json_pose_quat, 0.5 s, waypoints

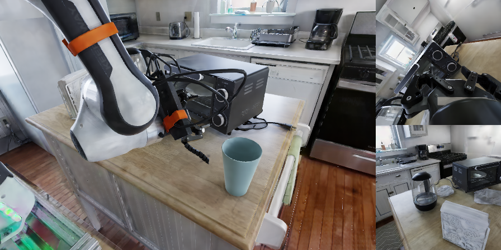R 459 -324 134, 94 -30 -16, -31 -59 -75, 88. Camera -9 -562 415, 72 45 -53, 51 -86 -4
{"arm": {"position": [0.459, -0.324, 0.134], "rotation": [0.176, -0.636, 0.419, -0.624], "gripper": 0.088}}

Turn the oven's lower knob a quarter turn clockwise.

{"arm": {"position": [0.458, -0.323, 0.135], "rotation": [0.176, -0.635, 0.418, -0.625]}}
